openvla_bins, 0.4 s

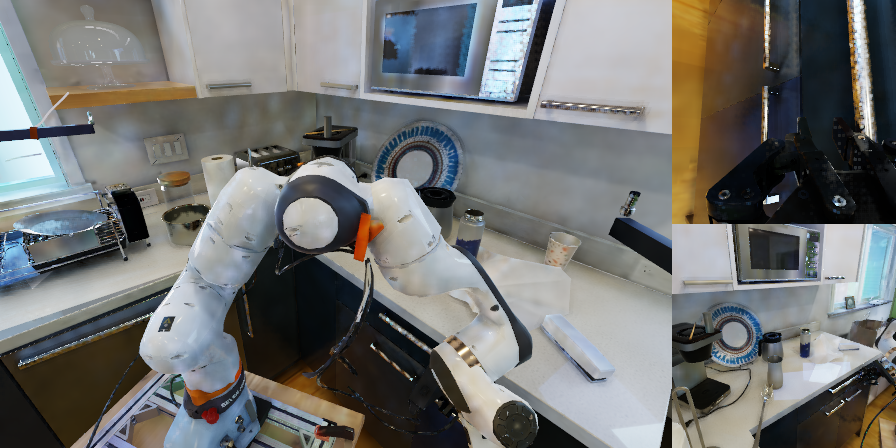R 286 402 796, 5 29 96, 61 -76 20, 28. Camera 626, 0 -88 -47

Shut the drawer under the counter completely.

101 121 100 127 128 128 81
